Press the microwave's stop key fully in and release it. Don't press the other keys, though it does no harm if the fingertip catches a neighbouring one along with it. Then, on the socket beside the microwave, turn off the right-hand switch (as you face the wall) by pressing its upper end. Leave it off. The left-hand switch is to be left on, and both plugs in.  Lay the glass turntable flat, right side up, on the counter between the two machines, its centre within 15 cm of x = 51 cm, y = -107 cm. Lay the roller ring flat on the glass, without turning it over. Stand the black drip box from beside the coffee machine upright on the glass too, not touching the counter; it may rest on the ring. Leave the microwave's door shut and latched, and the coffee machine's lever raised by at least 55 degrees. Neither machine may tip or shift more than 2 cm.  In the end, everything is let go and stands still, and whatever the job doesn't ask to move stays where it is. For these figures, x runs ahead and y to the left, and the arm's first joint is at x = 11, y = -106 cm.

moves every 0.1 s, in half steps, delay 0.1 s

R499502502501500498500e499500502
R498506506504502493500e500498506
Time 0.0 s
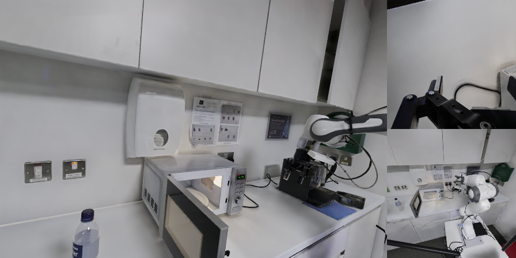C506 R632575469476597497408476470087e711497370

R495512515511504487500e502496513
R491518527520508479500e501494522
R480520535527510475500e501492530
R465520541536512474500e499490535
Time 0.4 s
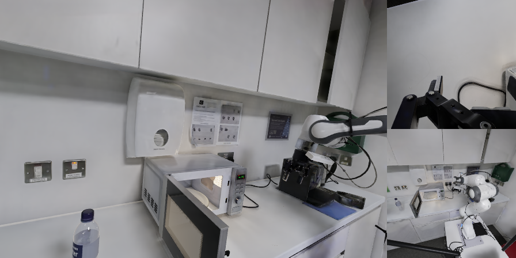C506 R631576471482598502406484470087e712497371

R448516542544510477500e495488540
R428510539551506481500e492488544
R406502529554502489500e487488544
R383496515556496496500e483488545
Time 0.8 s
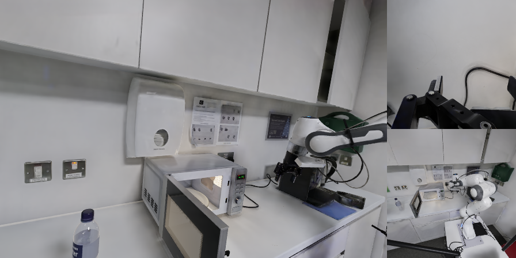C506 R622578477495596528404503472087e712495377

R364492496553490505500e479488544
R351492473551484513500e477488543
R345492452544478519500e474490540
R348496432539474524500e473490535
